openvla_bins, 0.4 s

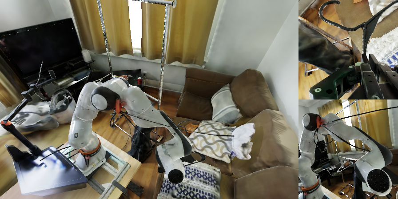R 165 361 951, 14 7 99, 59 80 -14, 6. Camera 1303, 0 -74 -68

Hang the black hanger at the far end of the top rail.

94 61 115 157 90 128 1
